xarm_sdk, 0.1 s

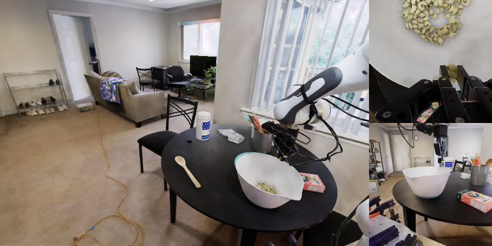R 443 -123 214, 0 -1 -100, 100 5 0, 17. Camera -98 523 706, 87 -26 -41, -29 -96 1
arm.set_servo_cartesian([443.0, -122.8, 214.0, 179.9, 0.5, 92.6])
arm.set_gripper_position(167)

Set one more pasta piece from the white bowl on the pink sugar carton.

arm.set_servo_cartesian([450.9, -159.7, 211.0, 180.3, 0.1, 94.0])
arm.set_gripper_position(168)
